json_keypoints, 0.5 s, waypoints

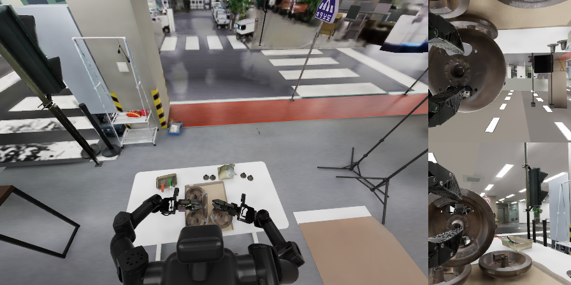R 409 -62 179, 37 93 1, 0 1 -100, 47. L 407 10 155, -1 -100 -6, 2 -6 100, 57. Camera -67 -39 1278, 69 -4 -73, -5 -100 0
{"right": {"points": [364.3, -173.5, 178.6, 409.0, -62.4, 213.1, 408.9, -61.9, 145.6]}, "left": {"points": [408.0, 129.7, 161.9, 407.2, 7.7, 193.3, 406.0, 12.2, 116.6]}}

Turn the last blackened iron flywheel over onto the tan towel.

{"right": {"points": [365.1, -173.7, 179.0, 409.2, -62.1, 212.4, 409.2, -62.0, 146.1]}, "left": {"points": [415.5, 124.3, 179.3, 415.0, 4.3, 197.0, 414.9, 4.3, 161.2]}}
